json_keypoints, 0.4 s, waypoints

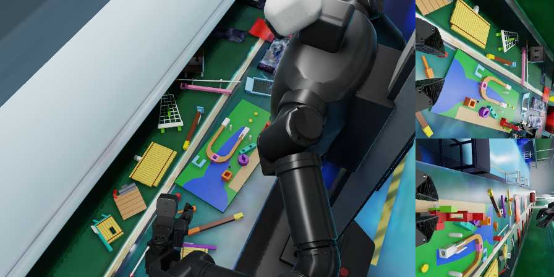R 114 -180 57, 11 95 -28, 99 -12 0, 19. L 233 324 190, 25 -78 -57, -95 -31 0, 30. Camera -68 731 1265, 26 -50 -83, -89 -46 0
{"right": {"points": [100.1, -294.5, 91.1, 94.3, -177.9, 57.2, 133.2, -182.6, 57.1]}, "left": {"points": [203.4, 417.6, 258.3, 209.6, 316.2, 189.7, 257.4, 331.6, 189.7]}}

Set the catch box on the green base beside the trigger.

{"right": {"points": [132.5, -294.6, 132.9, 130.2, -191.0, 69.3, 168.8, -194.2, 74.7]}, "left": {"points": [203.6, 417.5, 258.1, 209.8, 316.2, 189.4, 257.2, 331.4, 189.3]}}
